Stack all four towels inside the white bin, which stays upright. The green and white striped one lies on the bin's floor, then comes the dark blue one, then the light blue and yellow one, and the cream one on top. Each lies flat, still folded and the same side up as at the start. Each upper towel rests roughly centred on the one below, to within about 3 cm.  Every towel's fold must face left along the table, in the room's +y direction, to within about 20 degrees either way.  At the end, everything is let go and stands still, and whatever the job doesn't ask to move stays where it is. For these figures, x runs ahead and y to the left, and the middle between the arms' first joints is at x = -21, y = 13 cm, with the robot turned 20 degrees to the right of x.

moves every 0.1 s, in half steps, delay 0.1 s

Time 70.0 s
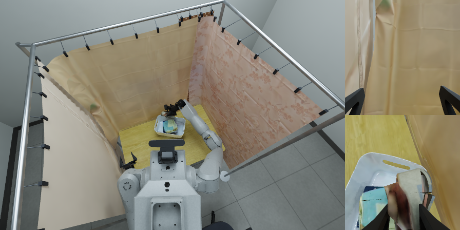C560 R476824434433574493488498599033e574802349 L397806334463462585592500540089e457794192

R512550448
R514540449
R511530439
R509522438
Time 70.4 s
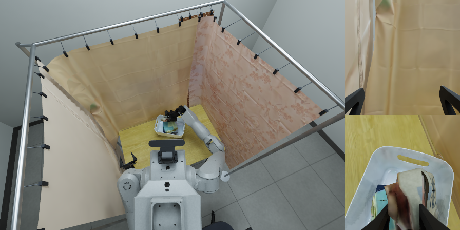C560 R478833423433574492488500599033e579808341 L397806334463462585592500540089e457794192

R514538441
R513552439
R512552445
R510556451e509526452
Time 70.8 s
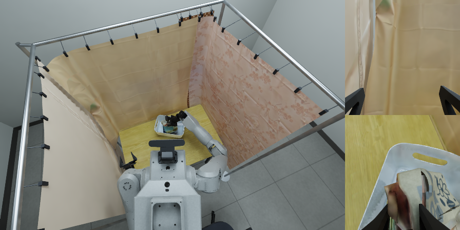C560 R479838412433574492488499599033e583811333 L397806334463462585592500540089e457794192

R508560457
R506556463
R505538472
R504534488
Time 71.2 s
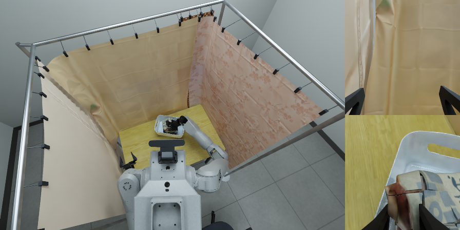C560 R480847406432573492488500599033e585815326 L397806334463462585592500540089e457794192

R503536499
R502534504
R501532503
R498526499
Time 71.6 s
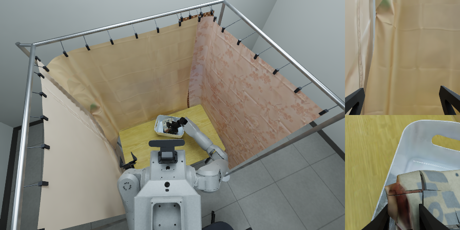C560 R481852406433573492488500599033e584816325 L397806334463462585592500540089e457794192

R498524499
R500522500
R500524500
R502526501
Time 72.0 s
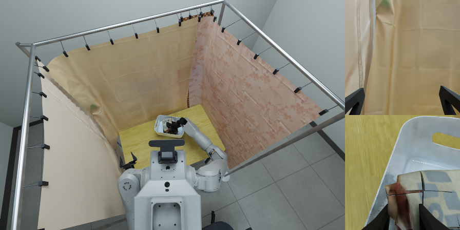C560 R480855407432573492488500599033e583817325 L397806334463462585592500540089e457794192

R503522499
R503518499
R502512497
R501510496
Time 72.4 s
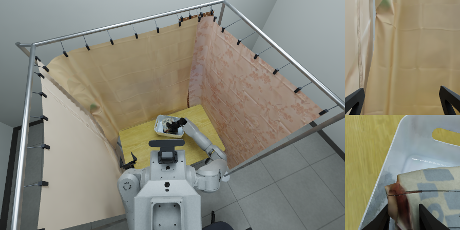C560 R480857407432573492488500599033e583817325 L397806334463462585592500540089e457794192

R502510497
R502508497
R502506497
R501506498
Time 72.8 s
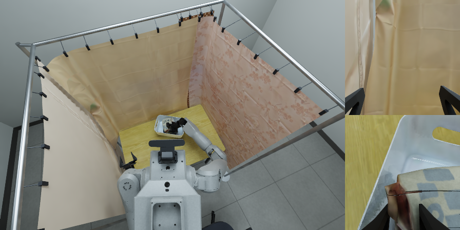C560 R480857407433573492488500599033e582817325 L397806334463462585592500540089e457794192

R501504498
hold
hold
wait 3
R499500497500500500514
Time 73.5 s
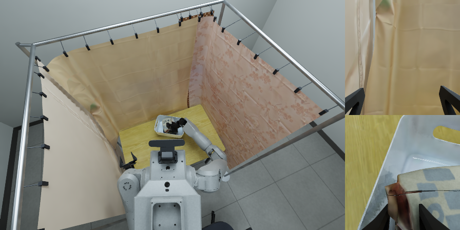C560 R480858407433574492488500599033e582817325 L397806334463462585592500540089e457794192

R499500494500500500506
R499498494500500500508
R500498493
R501490496
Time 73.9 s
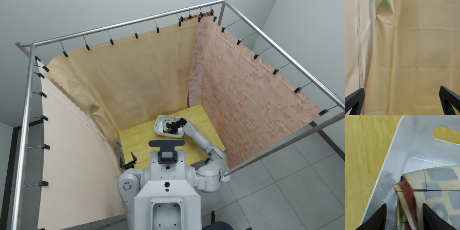C560 R480858407433574492488500599043e582817325 L397806334463462585592500540089e457794192

R502484501
R499476504
R499472509
R499464509
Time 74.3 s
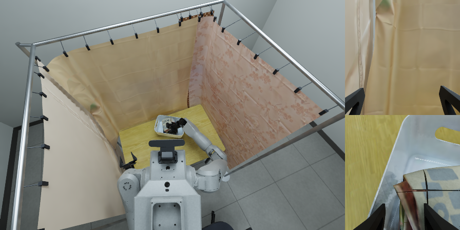C560 R480857406433574491488501599044e583817325 L397806334463462585592500540089e457794192

R499460512
R505434513
R510410517
R529392532
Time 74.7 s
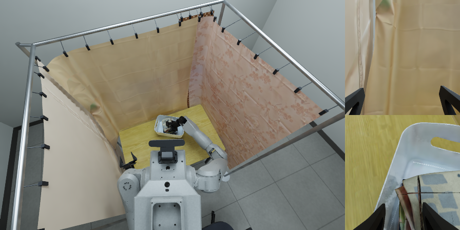C560 R480848407434574491488502599044e584815327 L397806334463462585592500540089e457794192

R547390545
R538432533
R517474517
hold
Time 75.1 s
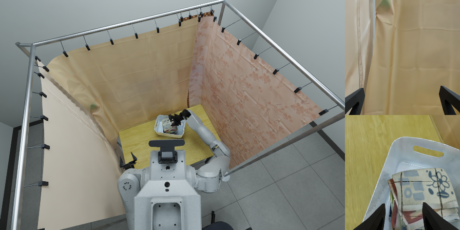C560 R487831414433574493489499599044e588809333 L397806334463462585592500540089e457794192

R494506488
R497500493
R499496497
hold
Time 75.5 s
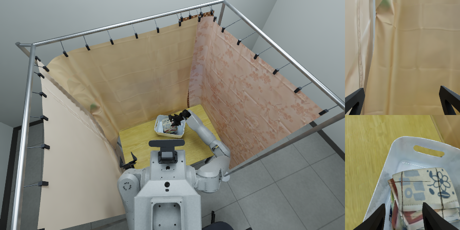C560 R487832413434574492488500599044e588809333 L397806334463462585592500540089e457794192

hold
hold
hold
hold
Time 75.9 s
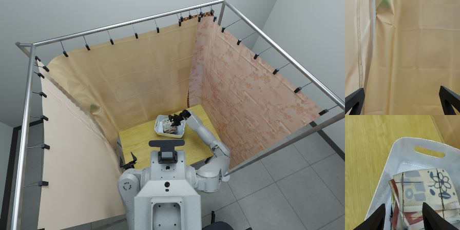C560 R487832413433574492488500599044e588809333 L397806334463462585592500540089e457794192

hold
hold
hold
hold
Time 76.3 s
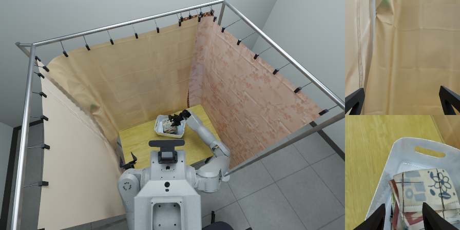C560 R487832413433574492488500599044e588809333 L397806334463462585592500540089e457794192

hold
hold
hold
hold
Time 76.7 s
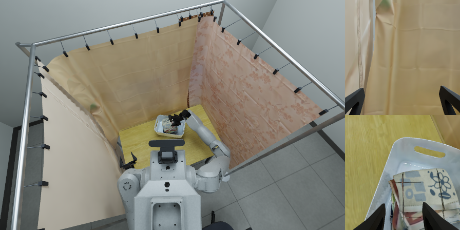C560 R487832413433574492488500599044e588809333 L397806334463462585592500540089e457794192

done
